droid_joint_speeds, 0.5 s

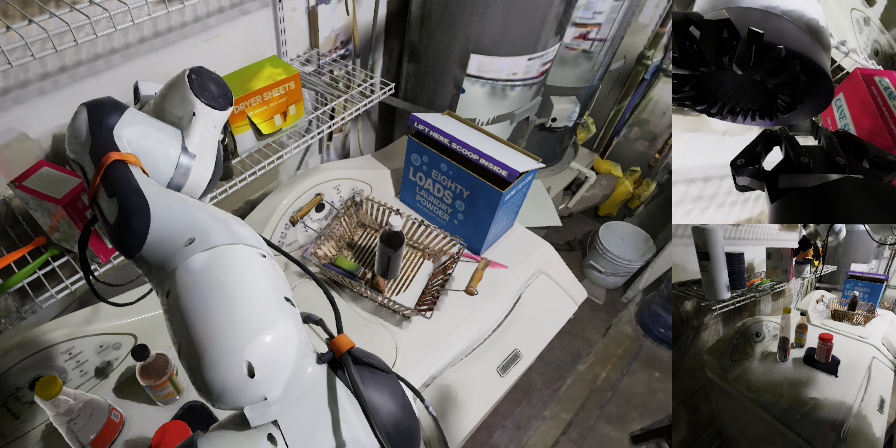R joints -8 30 -9 -69 46 131 -61, 844 -121 373, 66 32 -68, -43 90 1, 42. Camera 138 -9 908, 48 -45 -75, -68 -73 0

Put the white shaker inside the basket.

[-0.11, -0.09, 0.06, 0.01, 0.08, -0.14, -0.13, 0.97]
